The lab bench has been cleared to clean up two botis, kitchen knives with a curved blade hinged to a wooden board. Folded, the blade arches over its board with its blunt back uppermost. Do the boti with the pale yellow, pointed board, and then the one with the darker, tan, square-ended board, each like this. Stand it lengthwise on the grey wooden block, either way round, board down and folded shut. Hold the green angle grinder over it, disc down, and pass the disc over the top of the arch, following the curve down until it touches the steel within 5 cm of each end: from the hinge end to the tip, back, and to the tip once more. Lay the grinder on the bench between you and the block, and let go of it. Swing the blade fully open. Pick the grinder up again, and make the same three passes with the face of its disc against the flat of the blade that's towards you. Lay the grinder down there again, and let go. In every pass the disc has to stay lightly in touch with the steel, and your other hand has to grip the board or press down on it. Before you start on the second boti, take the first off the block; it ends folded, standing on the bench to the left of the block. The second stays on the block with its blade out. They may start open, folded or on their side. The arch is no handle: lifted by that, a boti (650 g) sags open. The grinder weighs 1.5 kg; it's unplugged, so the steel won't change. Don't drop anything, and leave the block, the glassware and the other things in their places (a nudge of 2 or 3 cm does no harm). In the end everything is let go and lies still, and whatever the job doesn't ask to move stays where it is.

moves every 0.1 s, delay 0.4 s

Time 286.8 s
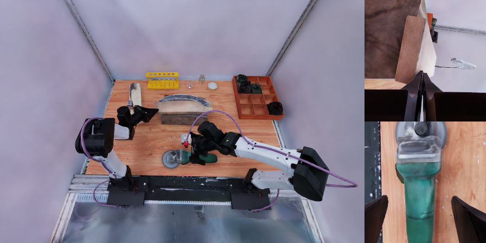C561 R510690309428570501502501600088 L462684375558520578513402516000

R503525497 L499529491487500502500
R505525496 L499529491487500502500
R505522496 L499529491487500502500
R506519496 L499529491487500502500
R507519495499502498500 L499529491487499502500
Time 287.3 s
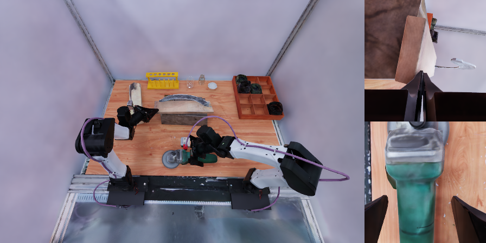C561 R509699310428569501502500600088 L462684375558520578513402516000

R508519494498502497500 L499529491487499502500
R508517493498502497500 L499529491487499502500
R508518494498502497500 L499529491487500502500
R509519493498502497500 L499529491487500502500
R509519493498502497500 L499529491487500502500
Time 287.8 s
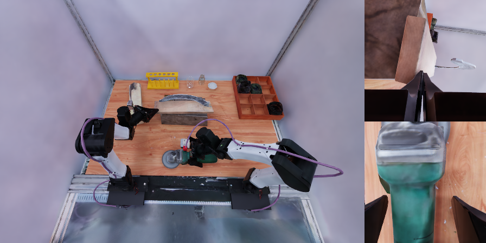C561 R508704310427568502502499600088 L462684375558520578513402516000

R509516493498502497500 L499529491487500502500
R509513493498501497500 L499529491487499502500
R508511493498501497500 L499529491487499502500
R509511492497501496500 L499529491487499502500
R509512492497501496500 L499529491487500502500
